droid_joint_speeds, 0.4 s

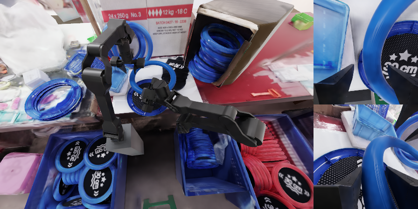R joints 47 46 14 6 3 -33, 206 16 118, 65 62 -44, 75 -43 50, 32. L joints -16 113 107 -86 0 -5, 346 88 152, -4 1 -100, -20 -98 0, 52. Camera -151 -10 624, 47 -7 -88, -12 -99 1

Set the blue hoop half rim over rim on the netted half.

[0.00, 0.00, 0.00, 0.00, 0.00, 0.00, 0.71, 0.00, 0.01, -0.09, 0.10, 0.02, -0.01, 0.33]
